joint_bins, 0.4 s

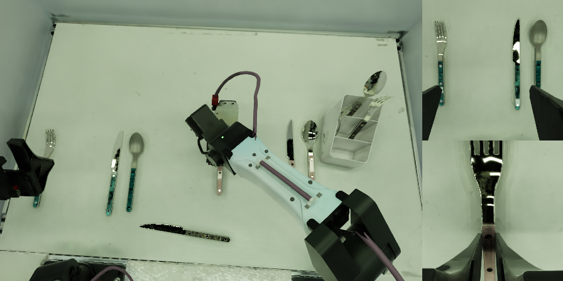R joints 43 121 89 -43 12 41, 322 -16 28, 31 1 -95, 2 -100 -1, 12. L joints 17 52 66 -57 12 11, 239 348 268, 74 0 -67, 1 -100 1, 88. Camera 157 -4 749, 28 2 -96, 6 -100 -1

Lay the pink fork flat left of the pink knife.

128 128 128 127 128 128 0 128 128 128 128 128 128 254
